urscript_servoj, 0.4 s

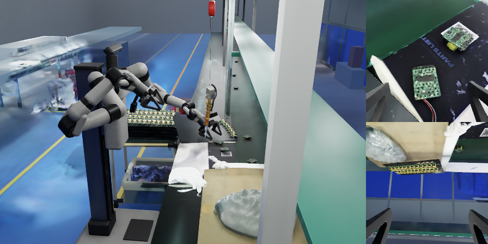R joints 51 73 127 -141 8 -67 -72, 280 -252 353, 78 -1 -62, 1 100 -1, 89. L joints -14 50 -29 -110 41 27 -7, 533 144 52, 67 -48 -56, -58 -81 0, 89. Camera 540 -1687 804, -10 93 -34, 99 11 0
servoj([0.8938, 1.2736, 2.2212, -2.4627, 0.1440, -1.1675, -1.2503]) # right
rq_move(3) # right
servoj([-0.2460, 0.8727, -0.5047, -1.9247, 0.7091, 0.4626, -0.1210]) # left
rq_move(3) # left

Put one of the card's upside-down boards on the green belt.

servoj([-0.2414, 0.8598, -0.5026, -1.9123, 0.7013, 0.4595, -0.1129]) # left
rq_move(15) # left
